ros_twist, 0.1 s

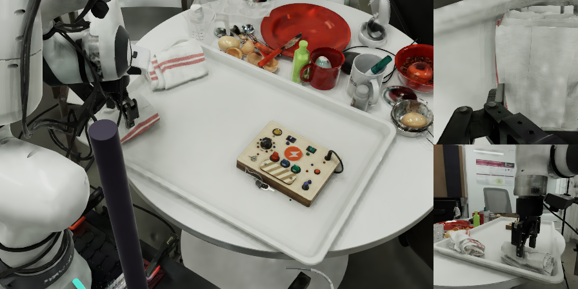R 410 191 48, 0 0 -100, 26 97 0, 73. Camera -223 -510 1024, 54 36 -76, 56 -83 0

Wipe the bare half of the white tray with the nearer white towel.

twist: {linear: {x: 0.003, y: -0.001, z: -0.001}, angular: {x: 0.00, y: 0.00, z: 0.00}}
gripper: {position: 0.032}
